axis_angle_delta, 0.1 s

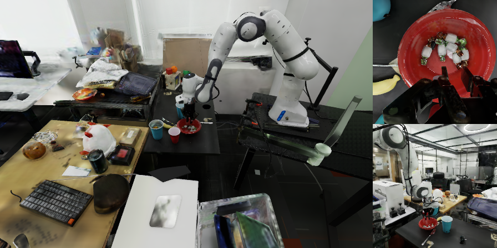R 553 106 93, -1 -1 -100, -97 23 1, 23. Camera 201 1063 926, 28 -71 -64, -93 -37 0

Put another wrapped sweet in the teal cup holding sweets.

position: 0.9 0.3 -0.5; rotation: 0.09 -0.41 0.91 1.3; gripper: 2.4
